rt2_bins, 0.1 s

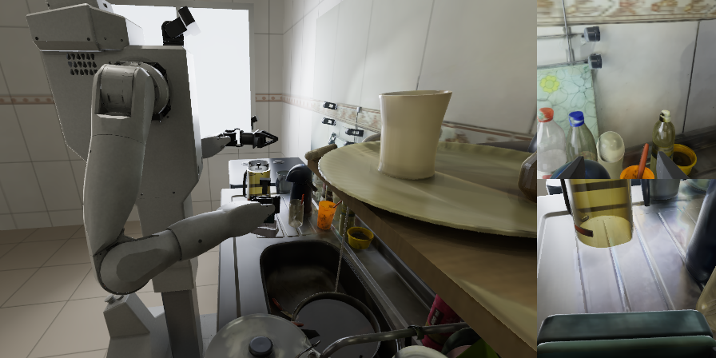R 384 27 315, 15 92 -36, 98 -17 -3, 74. L 448 185 551, 95 -31 1, -31 -95 -1, 43. Camera 260 -955 784, 13 93 -34, 99 -14 0

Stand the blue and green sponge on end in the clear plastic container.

0 131 135 121 137 126 129 62 128 128 128 128 128 128 131
